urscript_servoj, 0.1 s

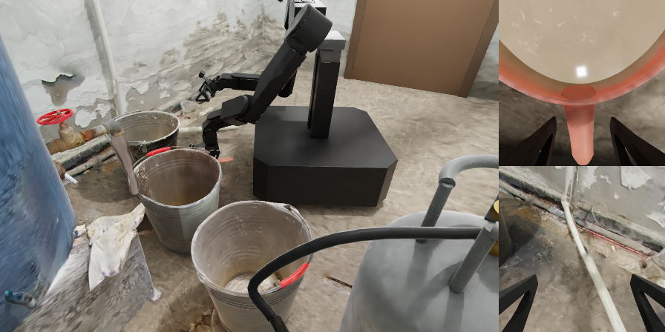R joints -7 8 1 -87 1 -1 35, 616 -266 313, 85 -10 -52, -3 -99 15, 99. L joints 34 1 -65 40 72 47 -50, 506 47 102, -9 -3 -100, 26 -97 1, 55. Torso joints 300. Base. Camera 273 1354 956, 3 -82 -56, -100 -4 0
servoj([-0.1188, 0.1373, 0.0108, -1.5132, 0.0108, -0.0192, 0.6138]) # right
rq_move(2) # right
servoj([0.5906, 0.0126, -1.1307, 0.6903, 1.2524, 0.8162, -0.8695]) # left
rq_move(115) # left
set_torso([0.300])
set_base([0.000, 0.000, 0.0000])

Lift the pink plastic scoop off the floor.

servoj([0.5886, 0.0387, -1.1237, 0.6147, 1.2579, 0.7773, -0.8444]) # left
rq_move(116) # left
